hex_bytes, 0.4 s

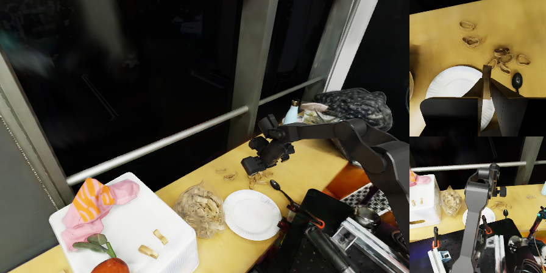R 224 545 590, -17 92 35, 88 -1 47, 7. Camera 698, 1 56 83, 100 -3 0

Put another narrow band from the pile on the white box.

71B40947588683869BFFF
